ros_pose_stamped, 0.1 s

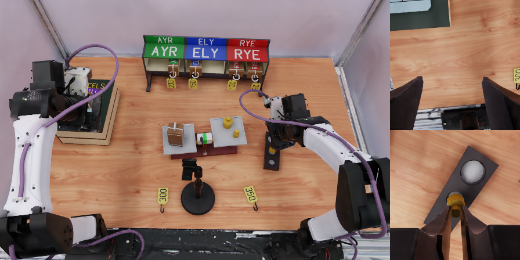R 313 -238 68, 44 18 -88, 38 -93 0, 12. L 268 329 247, 51 -5 -86, -12 -99 -1, 74. Camera -164 16 965, 50 1 -86, 2 -100 0
right_pose: {position: {x: 0.3130, y: -0.2379, z: 0.0682}, orientation: {x: -0.952, y: -0.186, z: -0.240, w: 0.047}}
right_gripper: {position: 0.0124}
left_pose: {position: {x: 0.2676, y: 0.3293, z: 0.2475}, orientation: {x: 0.963, y: -0.057, z: 0.264, w: 0.013}}
left_gripper: {position: 0.0737}

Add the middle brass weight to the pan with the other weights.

right_pose: {position: {x: 0.3115, y: -0.2338, z: 0.0904}, orientation: {x: -0.953, y: -0.182, z: -0.238, w: 0.046}}
right_gripper: {position: 0.0000}
left_pose: {position: {x: 0.2675, y: 0.3292, z: 0.2473}, orientation: {x: 0.963, y: -0.057, z: 0.263, w: 0.012}}
left_gripper: {position: 0.0736}
